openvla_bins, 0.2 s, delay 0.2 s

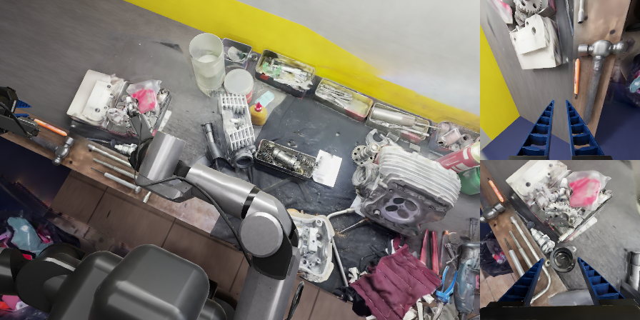R -249 -24 987, -32 -12 94, 86 -46 23, 68. L -587 -135 953, 16 -15 98, -41 89 20, 22. Camera 1004, 0 -28 -96

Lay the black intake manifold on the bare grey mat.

128 127 126 129 128 128 175 128 128 128 128 128 128 56
